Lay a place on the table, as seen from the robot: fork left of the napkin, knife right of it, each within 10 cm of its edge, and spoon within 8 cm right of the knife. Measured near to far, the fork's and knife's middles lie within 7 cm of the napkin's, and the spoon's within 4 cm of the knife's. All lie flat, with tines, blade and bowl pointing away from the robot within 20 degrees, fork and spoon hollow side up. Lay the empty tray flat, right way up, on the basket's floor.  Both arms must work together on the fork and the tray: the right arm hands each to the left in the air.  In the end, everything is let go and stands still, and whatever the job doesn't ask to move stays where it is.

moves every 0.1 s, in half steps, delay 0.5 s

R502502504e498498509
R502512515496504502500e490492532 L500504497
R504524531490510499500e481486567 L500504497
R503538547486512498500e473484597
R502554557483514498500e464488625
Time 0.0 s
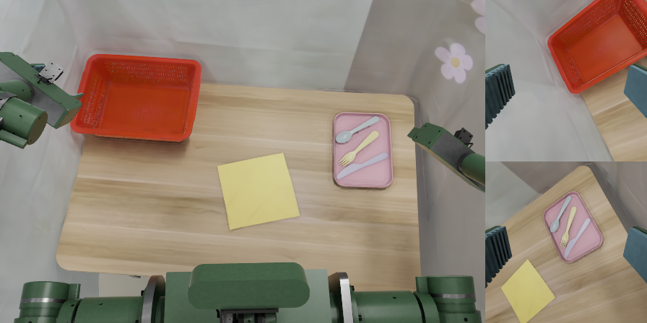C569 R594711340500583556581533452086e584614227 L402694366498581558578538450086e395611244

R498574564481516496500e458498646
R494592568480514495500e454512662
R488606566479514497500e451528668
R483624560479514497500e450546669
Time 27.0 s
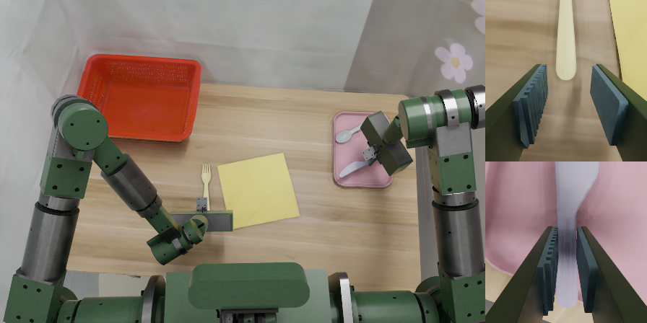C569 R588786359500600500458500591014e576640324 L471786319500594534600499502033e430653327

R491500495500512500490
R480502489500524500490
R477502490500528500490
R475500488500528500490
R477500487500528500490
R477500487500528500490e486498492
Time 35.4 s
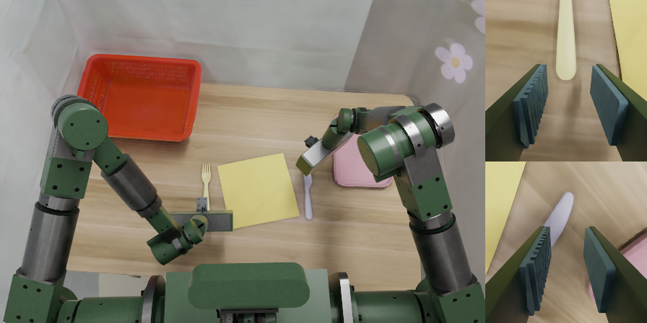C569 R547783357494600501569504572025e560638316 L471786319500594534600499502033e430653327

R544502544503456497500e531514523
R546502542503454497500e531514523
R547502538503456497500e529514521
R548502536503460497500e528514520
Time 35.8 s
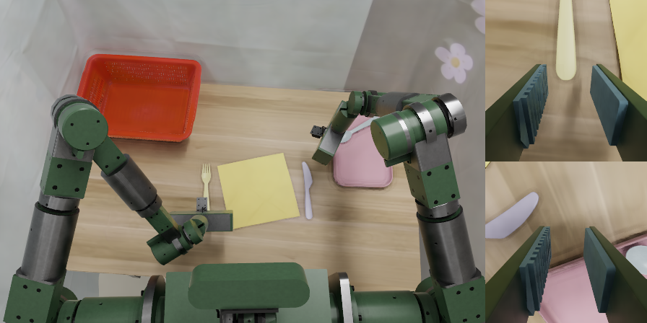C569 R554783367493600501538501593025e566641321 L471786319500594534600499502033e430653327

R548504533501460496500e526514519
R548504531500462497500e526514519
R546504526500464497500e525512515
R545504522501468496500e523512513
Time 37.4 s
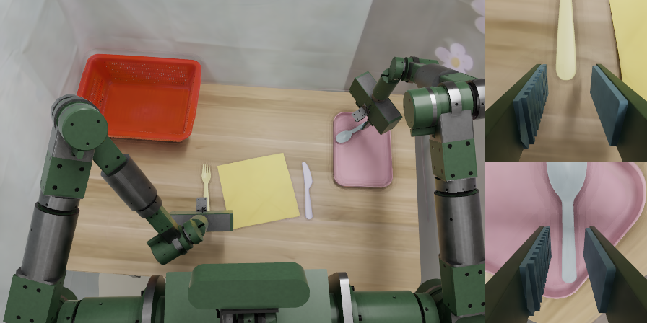C569 R583784387500600500451500587025e582649332 L471786319500594534600499502033e430653327

R500522503
R499526501500502500505
R499528501500502500505e469520510
R501528501e461522510
R500528500
R500516500
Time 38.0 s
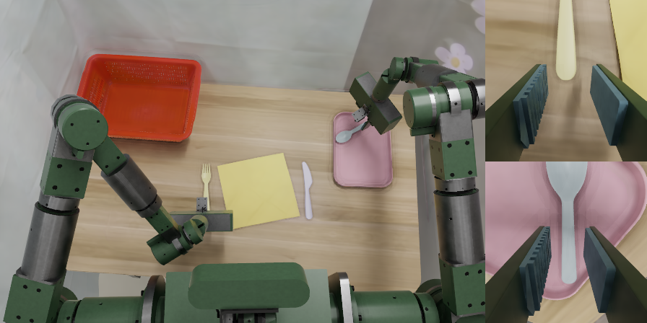C569 R584786387500600500451500587025e581651333 L471786319500594534600499502033e430653327

R499514499
R500518500e472516504
R500516500e466516504
R499512499
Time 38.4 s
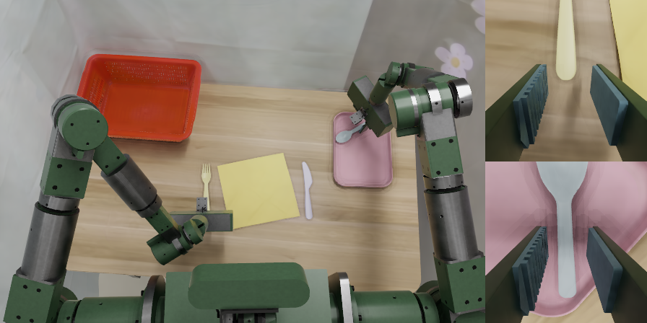C569 R584792388500600500452500588030e577654335 L471786319500594534600499502033e430653327

R500504500500500500471
R500500500500500500471
R500500500500500500484
R500500500500500500484
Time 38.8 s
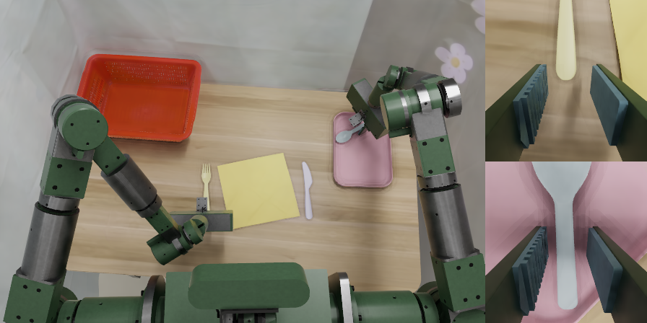C569 R583795388500600500452500588030e575657337 L471786319500594534600499502033e430653327

R500500500500500500484
R500490500
R500482500
R500478500
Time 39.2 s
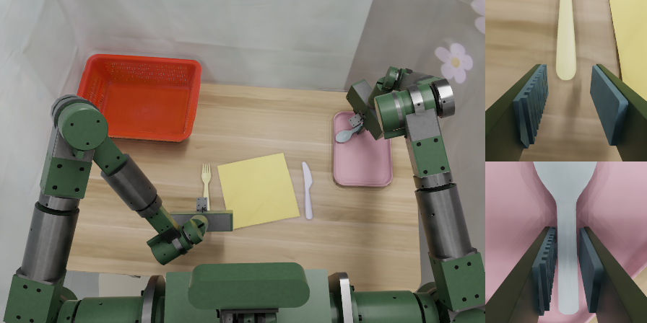C569 R584796388500600500452500588017e574658337 L471786319500594534600499502033e430653327

R500476500e484486488
R500474500e482486487
R500474500
R499474501
R500476500
R500488500
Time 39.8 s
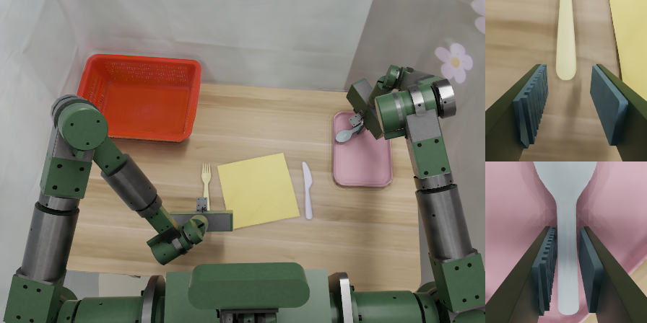C569 R584793387500600499452500588017e573656336 L471786319500594534600499502033e430653327

R501496501
hold
hold
R494500489500512500490
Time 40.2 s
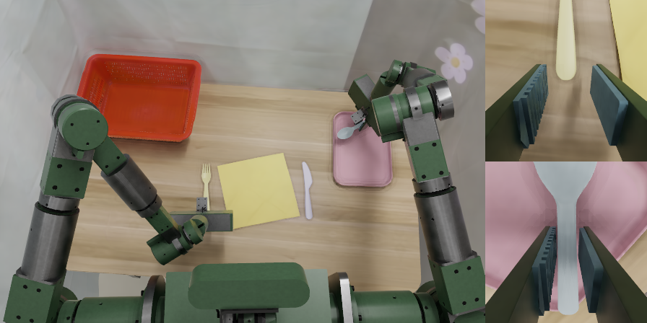C569 R583787387500600500452500588017e571654334 L471786319500594534600499502033e430653327

R488500481500522500490
R486498479500526500490
R486500476500528500490
R486500476500526500490
R485500478500526500490e495486487
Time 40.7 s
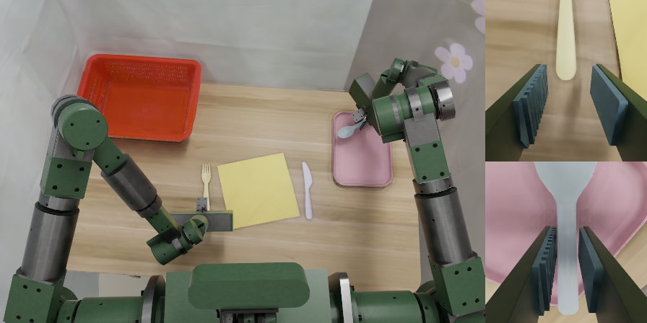C569 R583787386500600499455501589017e570652332 L471786319500594534600499502033e430653327

R486500479501526499490e500486489
R486500476501526501490
R486500476501528501490
R486498476500528500490
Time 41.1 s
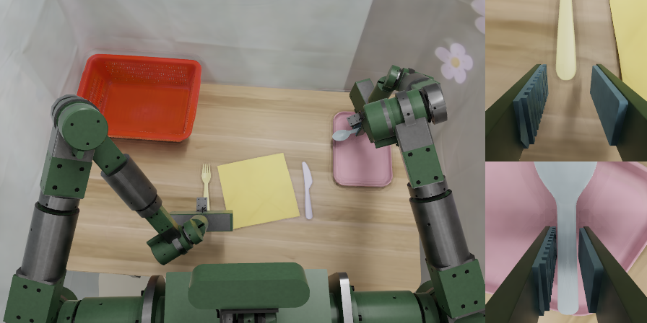C569 R580787381500600499474501597017e566651330 L471786319500594534600499502033e430653327

R485500478500526500490
R485500478500528500490e498490490
R486500476500528500490e504488490
R485500478500526500490
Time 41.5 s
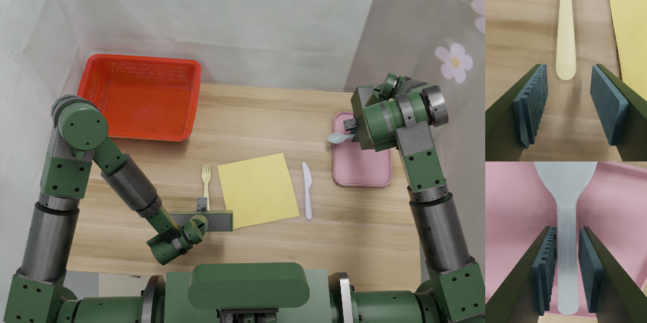C569 R577787376499600500495500600017e564648328 L471786319500594534600499502033e430653327

R488500478500526500490
R486500476500526500490
R486500476500526500490e501488490
R485500478500526500490e507488490
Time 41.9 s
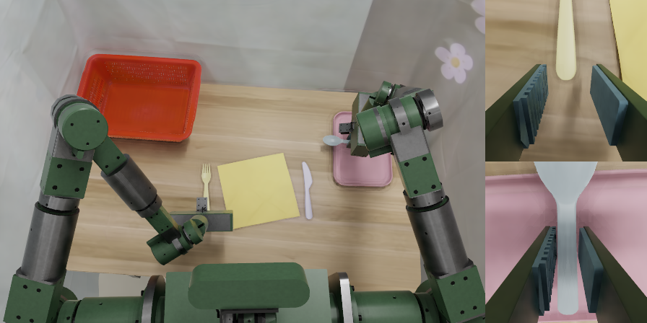C569 R574787371500600500516500599017e561647325 L471786319500594534600499502033e430653327

R485500478500526500490
R486500479500526500490
R486500476500528500490
R486500476500528500490e504488490
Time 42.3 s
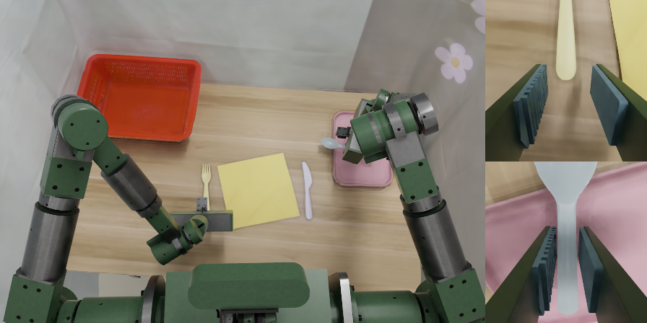C569 R571787366500600500536500593017e559645322 L471786319500594534600499502033e430653327

R483500477500526500490e508488491
R485498478500526500490
R486500476500528500490
R486500476500526500490e500492492
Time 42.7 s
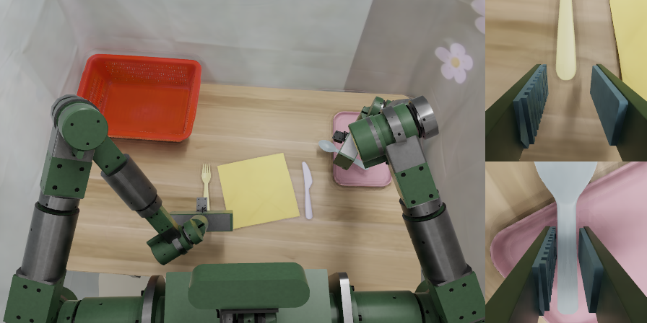C569 R568787361500600500555500584017e557643320 L471786319500594534600499502033e430653327

R486500476500526500490e505490491
R486500479500526500490
R485500478500528500490
R486500476500528500490
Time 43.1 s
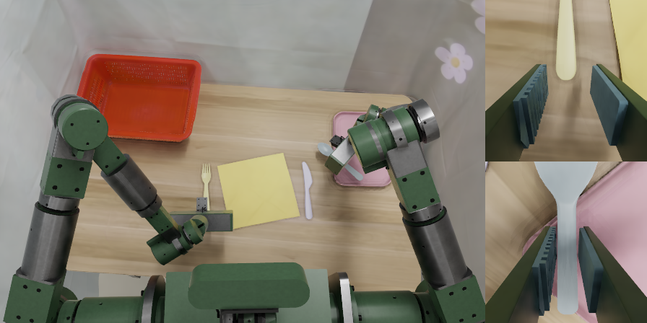C569 R565787356500600500571500570017e556642318 L471786319500594534600499502033e430653327

R486500476500526500490e504490490
R486500476500526500490e510490493
R486500476500526500490
R486500476500526500490
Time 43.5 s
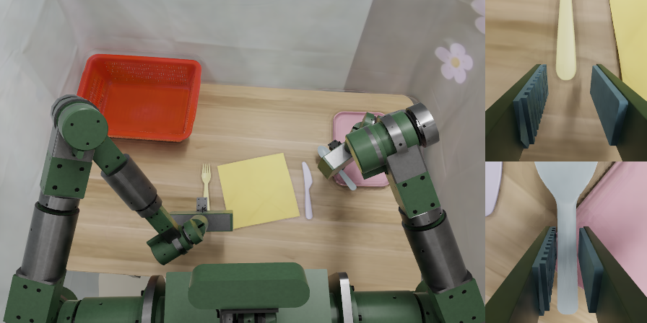C569 R562788351500600500584500554017e555640315 L471786319500594534600499502033e430653327

R485500478500528500490
R485500478500528500490e502492491
R486502476500528500490e508492494
R485504478501530501490
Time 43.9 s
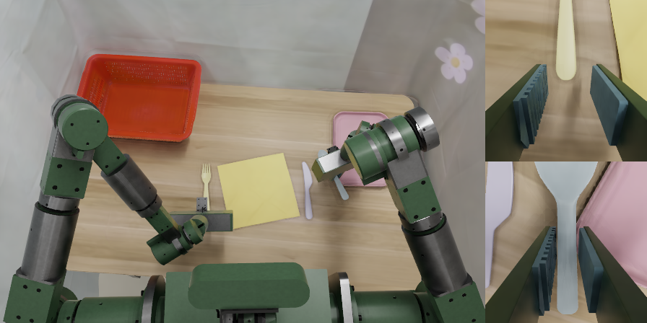C569 R559788346500600500594500535017e554639313 L471786319500594534600499502033e430653327

R489512485500520500490
R492520488500508500490
R497526494e521512527
R500528497e524514533
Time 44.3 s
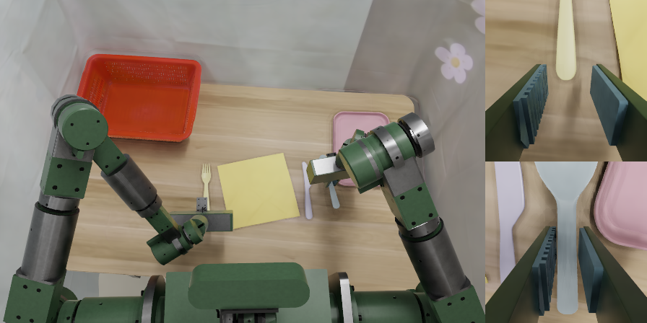C569 R556788341500600500599500514017e552638311 L471786319500594534600499502033e430653327

R500516500
R499510499
R500514500
R500514500
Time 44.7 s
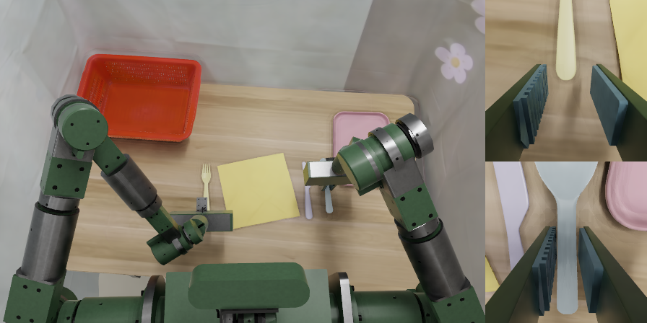C569 R555791339500600501600500505017e552639311 L471786319500594534600499502033e430653327

R499510499
R500506500
Re510500507
R500500500500500500514e510498504
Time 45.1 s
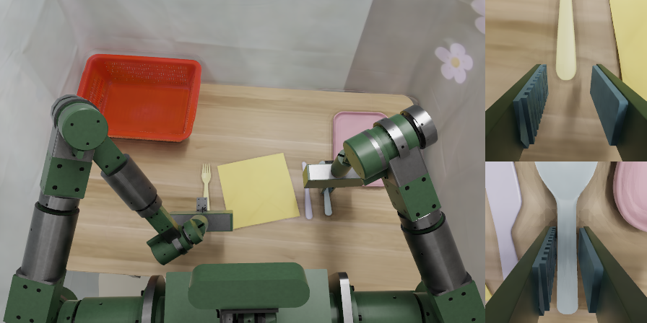C569 R555794339500600501600500505017e554641315 L471786319500594534600499502033e430653327

R500500500500500500508
hold
hold
hold
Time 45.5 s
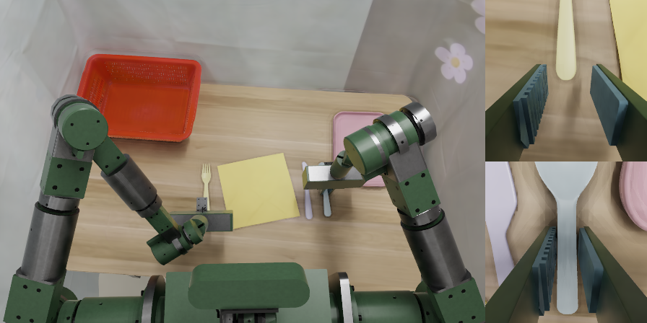C569 R555796339500600501600500504017e555642317 L471786319500594534600499502033e430653327

hold
hold
R500490500
R500480500
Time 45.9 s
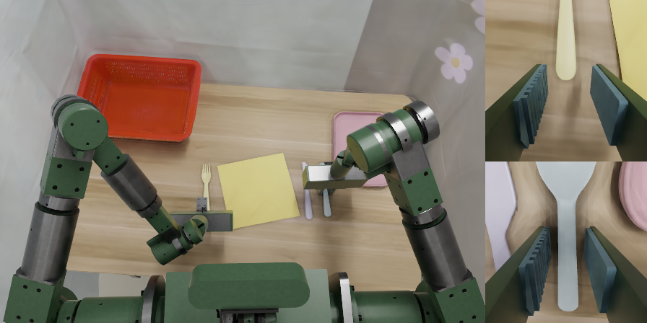C569 R555796339500600501600500504025e556642317 L471786319500594534600499502033e430653327

R500478500
R500476500
R500476500
R500476500e511482485
R500478500e514482488
R499478501
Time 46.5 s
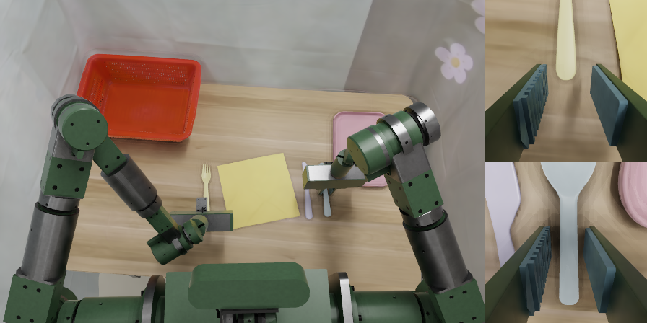C569 R554793339499600500600501504025e556640315 L471786319500594534600499502033e430653327

R499488501
R501496501
hold
hold
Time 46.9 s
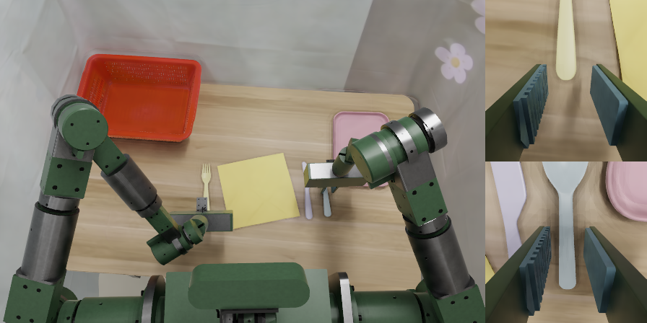C569 R555788338500600500600500504025e556637312 L471786319500594534600499502033e430653327

R501500501500504500500e500500500
R509500502500516500500e503500503
R519500504500532500500e507500504
R526500505500546500500e510500507
